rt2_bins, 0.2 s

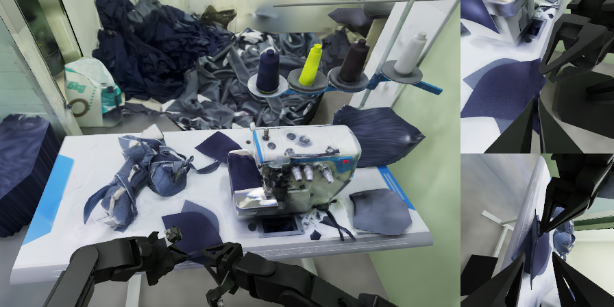R 378 174 60, 52 75 -41, 48 15 86, 44. L 387 237 63, 21 -72 -66, -96 -29 1, 7. Camera 121 178 739, 66 -11 -74, -12 -99 5

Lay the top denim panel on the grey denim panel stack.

0 128 128 128 127 129 128 145 128 128 128 128 128 128 255
